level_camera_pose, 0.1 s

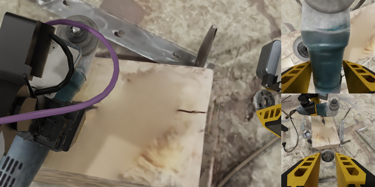R 151 797 236, -70 69 19, 28 2 96, 29. L -138 878 244, 9 97 23, 91 1 -41, 66. Camera 1091, -1 96 29, 100 1 0
R538699309430569519528502596029 L465720311509597523591501459066

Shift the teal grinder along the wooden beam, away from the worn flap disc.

R538699309430569519528502596000 L468721311511597520585501447025
